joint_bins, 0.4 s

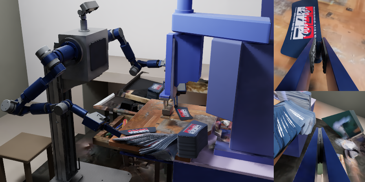R joints -138 71 120 -145 34 35 -16, 385 -399 110, 92 -1 -39, 10 -96 27, 0. L joints -108 -68 109 -90 -62 72 54, 516 269 26, 26 -66 -70, -93 -36 0, 9. Camera 949 -1676 846, -32 88 -34, 94 34 0

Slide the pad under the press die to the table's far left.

128 128 128 128 128 128 128 0 122 130 126 139 121 130 138 0
